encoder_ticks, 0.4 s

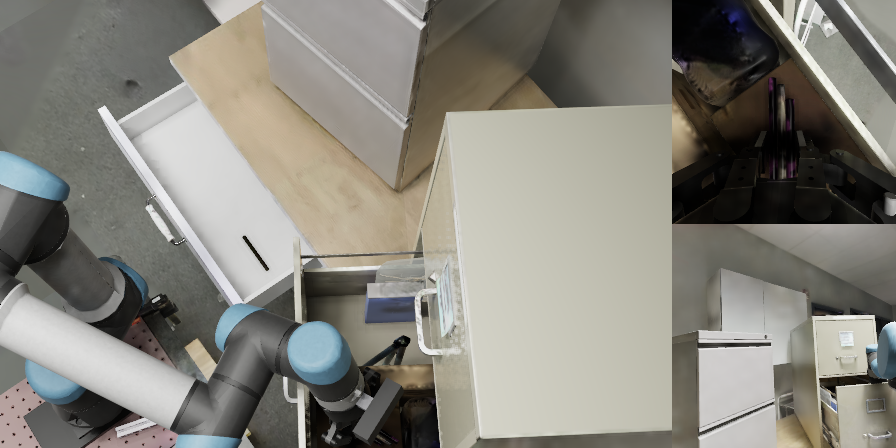R joints -242 -94 106 -117 -94 8, 351 -398 303, 7 -27 -96, -94 -34 3, 23. Camera 196 -540 1645, 22 30 -93, 80 -60 0
-701,976,3249,714,983,2134,23

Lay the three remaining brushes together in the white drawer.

-700,968,3196,775,983,2135,0
